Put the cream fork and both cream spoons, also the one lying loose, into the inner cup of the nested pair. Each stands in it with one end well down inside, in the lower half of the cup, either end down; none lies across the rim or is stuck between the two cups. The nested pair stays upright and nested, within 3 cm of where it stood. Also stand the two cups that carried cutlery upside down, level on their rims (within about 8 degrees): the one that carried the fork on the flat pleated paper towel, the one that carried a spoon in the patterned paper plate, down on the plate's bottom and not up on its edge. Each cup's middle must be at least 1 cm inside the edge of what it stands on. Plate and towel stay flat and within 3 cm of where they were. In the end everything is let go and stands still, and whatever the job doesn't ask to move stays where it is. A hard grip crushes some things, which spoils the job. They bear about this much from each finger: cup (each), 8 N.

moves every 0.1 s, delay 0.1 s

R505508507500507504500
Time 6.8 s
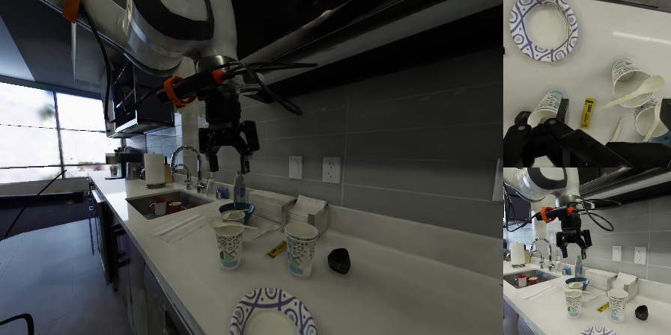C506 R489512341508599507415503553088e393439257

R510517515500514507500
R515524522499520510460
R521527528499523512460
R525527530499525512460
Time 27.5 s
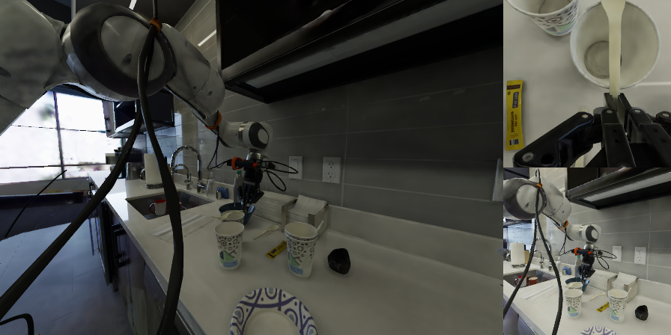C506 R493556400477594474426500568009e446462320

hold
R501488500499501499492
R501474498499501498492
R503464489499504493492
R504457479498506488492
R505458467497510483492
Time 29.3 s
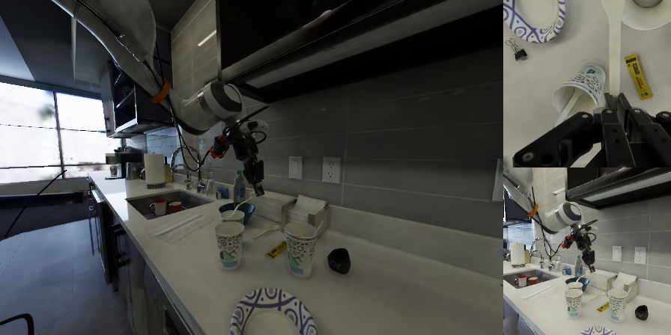C506 R508530370530592477467533588009e418438291

R514485485503506485492
R514486488503505487492
R514486491503504488492
R515486492502504488492
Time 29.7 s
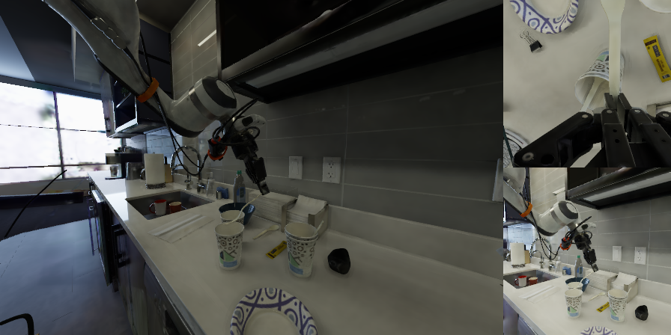C506 R511527364541588478478534592009e413437286

R515486493502503489492
R514487494502503490492
R514487495502503490492
R514487495502503490492
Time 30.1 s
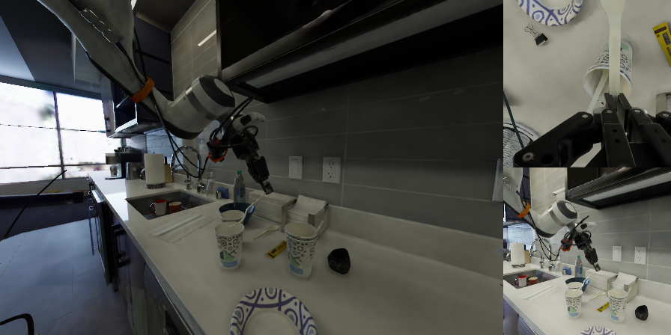C506 R514526361547586478483533593009e411436284

R513487496502503491492
R511488498501502492492
R509488500501501494492
R508489501500501494492
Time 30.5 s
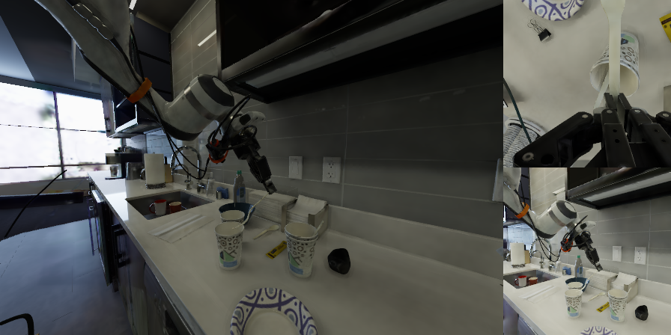C506 R516525359550584478487532594009e410436283

R508489502500501495492
R508490502500501495492
R507490502500501495492
R506491503500500496492
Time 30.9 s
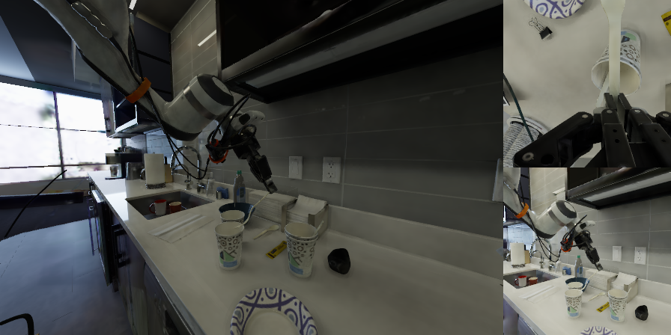C506 R516525359551583478487532594009e410436283

R504493503
R503496503
R502498503
R501499503
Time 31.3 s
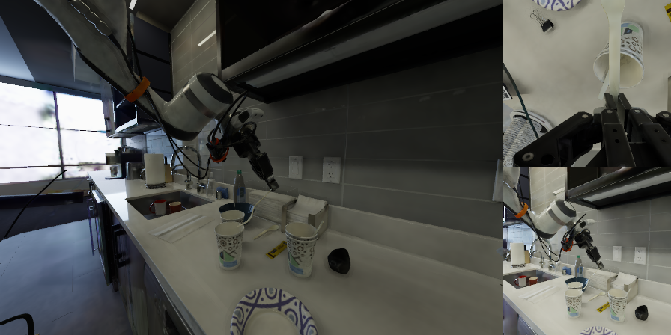C506 R517523359554582478489532594009e410436282

R500500502
hold
hold
hold
